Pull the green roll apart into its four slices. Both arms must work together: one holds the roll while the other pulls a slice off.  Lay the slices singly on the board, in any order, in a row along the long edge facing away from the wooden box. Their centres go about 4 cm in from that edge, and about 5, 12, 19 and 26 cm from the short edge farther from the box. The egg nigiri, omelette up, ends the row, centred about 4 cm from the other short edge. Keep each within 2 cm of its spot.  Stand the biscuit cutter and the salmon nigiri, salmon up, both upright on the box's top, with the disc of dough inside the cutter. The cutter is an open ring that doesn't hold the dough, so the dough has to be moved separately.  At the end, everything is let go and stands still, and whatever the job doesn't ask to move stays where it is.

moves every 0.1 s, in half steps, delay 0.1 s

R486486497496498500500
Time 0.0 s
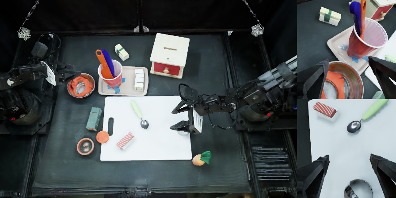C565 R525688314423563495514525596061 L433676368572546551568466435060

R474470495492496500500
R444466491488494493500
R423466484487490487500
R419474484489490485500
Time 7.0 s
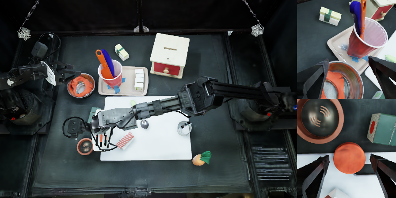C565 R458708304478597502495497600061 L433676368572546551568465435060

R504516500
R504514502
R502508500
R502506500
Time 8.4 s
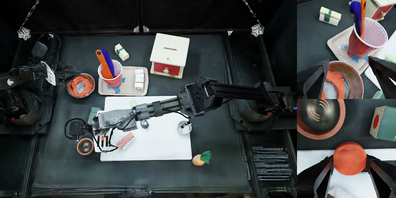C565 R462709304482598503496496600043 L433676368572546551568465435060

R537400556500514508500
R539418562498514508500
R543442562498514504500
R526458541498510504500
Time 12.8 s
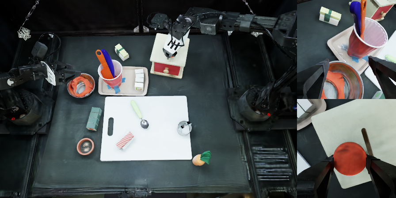C565 R526680386482597514548497587043 L433676368572546551568465435060

R500526504
R500522502
R498518502
R500516502
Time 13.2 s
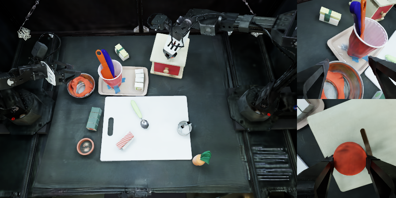C565 R526681386482597514549497587043 L433676368572546551568465435060

R500516502
R498516502
R500514500
R500508500
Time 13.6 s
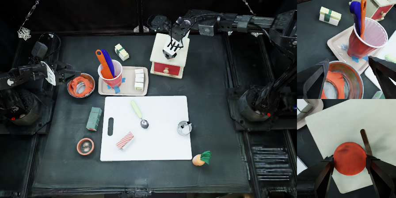C565 R526683387483598513549497587043 L433676368572546551568465435060

hold
hold
hold
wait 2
R500500500500502500518
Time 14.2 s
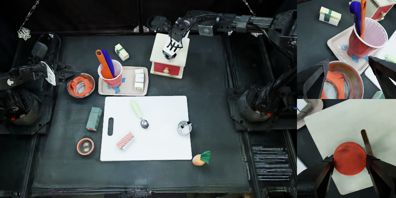C565 R526683387483598513549497587043 L433676368572546551568465435060

R498498500500502500518
R500500500500500500511
hold
hold
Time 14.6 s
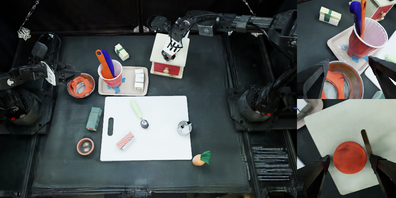C565 R526683387483598513549497587060 L433676368572546551568465435060

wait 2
R500476498500496500500
R498452498500492500500
R485422477500478502500
R470400459502466504500
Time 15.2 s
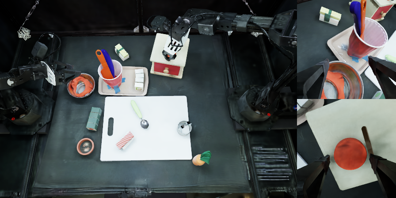C565 R527679385485598511545497589060 L433676368572546551568465435060

R461418438502462506500
R454442424502462506500
R457462426502468504500
R457472428502470506500
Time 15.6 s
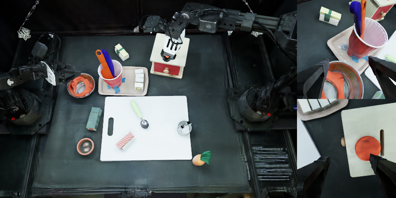C565 R522670375483598507525498597060 L433676368572546551568465435060

R457480426502468506500
R457486428502468504500
R455492426500468504500
R456500424500468502500
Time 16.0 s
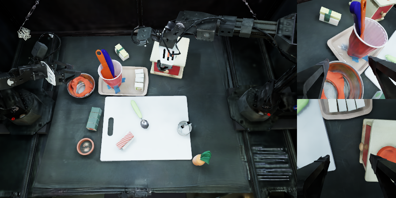C565 R516669363480598504506497600060 L433676368572546551568465435060

R459504426500470502500
R458504424500468504500
R456506424500468504500
R455504428500470504500
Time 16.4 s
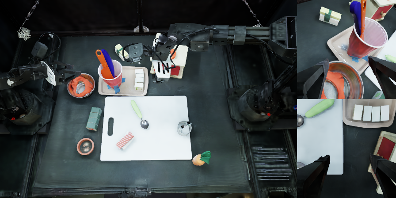C565 R510672351480598500488497599060 L433676368572546551568465435060

R455506426500468504500
R456506424500468504500
R457504426500470504500
R458506422500470504500
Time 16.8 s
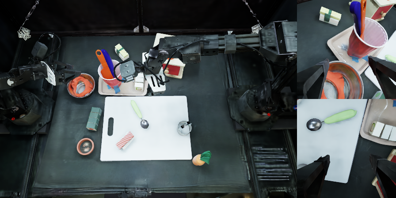C565 R504674340481598496470498595060 L433676368572546551568465435060

R456504420498468504500
R460504424498470502500
R460506424498470502500
R460508422498468504500
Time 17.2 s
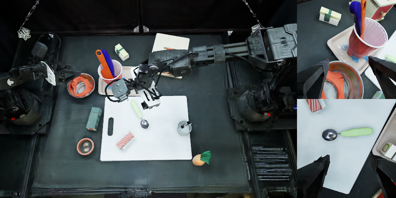C565 R498677329482598492453498588060 L433676368572546551568465435060

R460508422498468504500
R461512424500468504500
R462516422500468504500
R463516426498470502500
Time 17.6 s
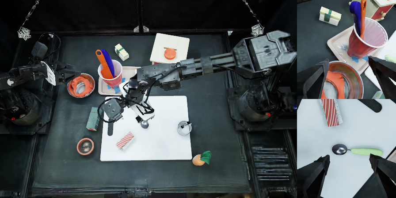C565 R492682317483598489437498578060 L433676368572546551568465435060

R467528432498468502500
R471534443498470504500
R474534449498474504500
R480518461498482504500
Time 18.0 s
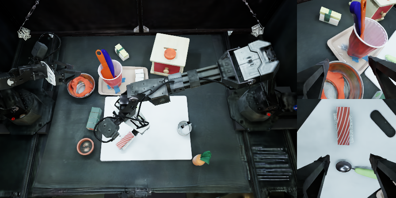C565 R488690309487598486424499565060 L433676368572546551568465435060

R485514473498490504500
R491514484498494504500
R493514488498496504500
R494512490
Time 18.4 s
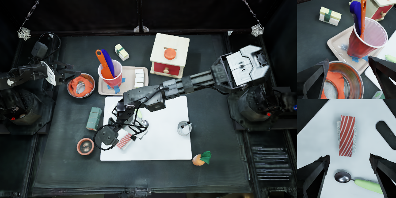C565 R486694307486598485422498562060 L433676368572546551568465435060

R500512490
R500512492
R502512490
R502510492
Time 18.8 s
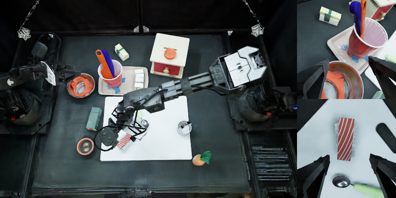C565 R486697307486598485422498562060 L433676368572546551568465435060

R502510490
R502504490
R502498490
R502494490
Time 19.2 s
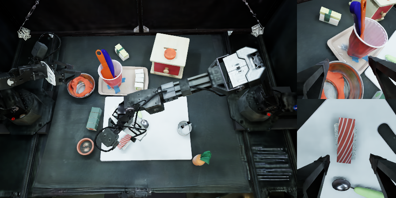C565 R486699307486598485422498562060 L433676368572546551568465435060

R502494492
R500492490
R500492490
R500494492
R500494494
R500494496
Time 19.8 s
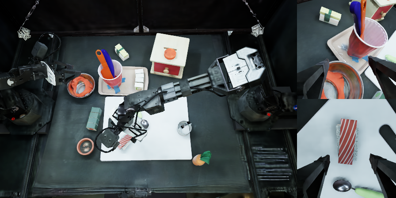C565 R486699306486598485421499561060 L433676368572546551568465435060

R500494498
R500494500
R500494498
R498494500
R498494500
hold
R498496500
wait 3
R494510494
R490522490
R490538490
R492554492500498500500
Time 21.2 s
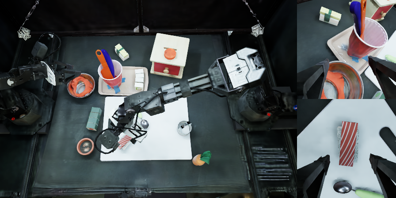C565 R485700305485598484421498561060 L433676368572546551568465435060

R496560496
R500562500
R506550500
R508538500500500494500
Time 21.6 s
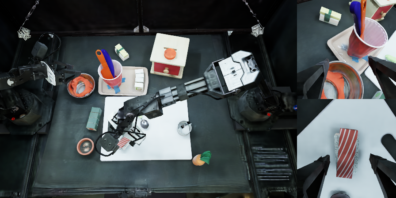C565 R484706304483597484420496560060 L433676368572546551568465435060

R508528500
R508526502
R508526502
R508528500
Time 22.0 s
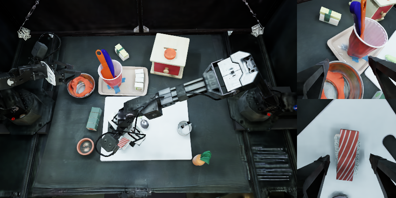C565 R484707304484597483420497560060 L433676368572546551568465435060

R506518500502500496460
R504512502502500498460
R502504500500500500460
R502504500500500498466
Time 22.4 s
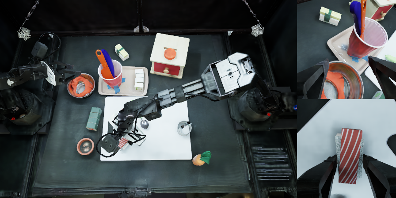C565 R485709304485598484420498560036 L433676368572546551568465435060

R502504500500502500466
R502504500500502500466
R502482500
R502458502
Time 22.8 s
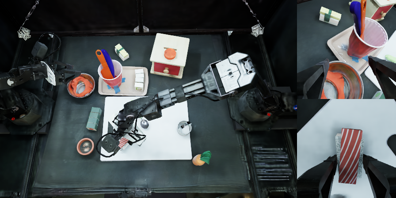C565 R485709304485598484420498560036 L433676368572546551568465435060

R513428527500512498490
R518398549500522502490
R519398567500526506490
R520418581500526506490
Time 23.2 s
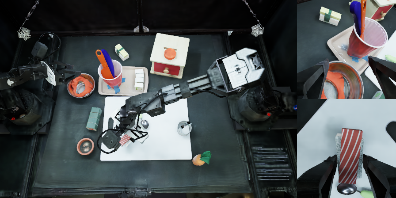C565 R489699308487598486426500567036 L433676368572546551568465435060

R522434583500524506490
R515452557500516504490
R515458555500516504490
R523458563500518504490
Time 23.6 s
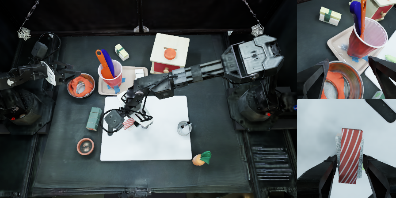C565 R493693319485598487433500574036 L433676368572546551568465435060

R527452575500522504490
R515460561500518504490
R517462561502518504490
R525464563502518504490
